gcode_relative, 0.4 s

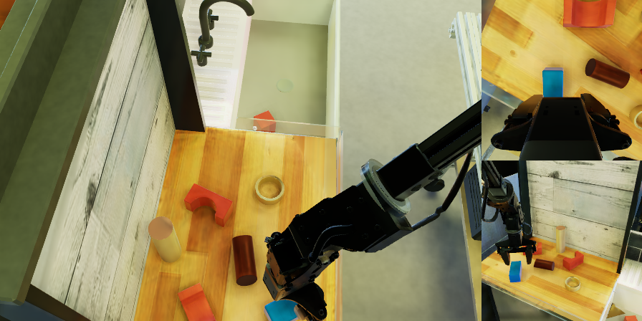R 292 175 154, 3 3 -100, 57 -82 -1, 45. Camera 332 314 683, 7 -49 -87, -99 -13 0

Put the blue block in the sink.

G91 G1 X-0.9 Y7.4 Z-7.0 A-0.8 B0.9 C-0.2 S45.7
